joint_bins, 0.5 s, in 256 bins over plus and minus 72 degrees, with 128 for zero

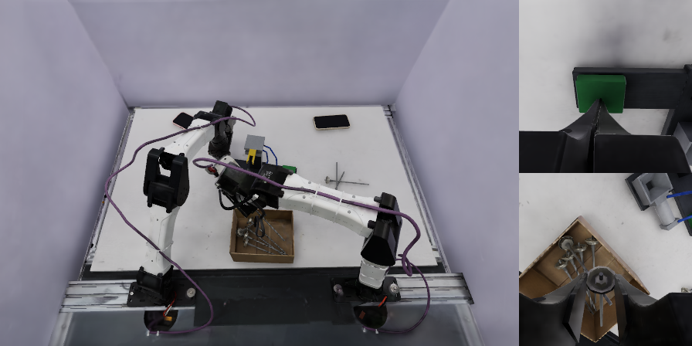R joints 65 103 99 -60 20 15, 212 42 184, 48 24 -84, 68 -71 18, 30. L joints -20 133 114 -54 -2 -9, 467 145 42, 30 -6 -95, -18 -98 0, 0. Camera -158 15 926, 53 -1 -85, -2 -100 0

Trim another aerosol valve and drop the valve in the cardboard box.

126 138 123 130 112 118 0 128 128 128 128 128 128 0
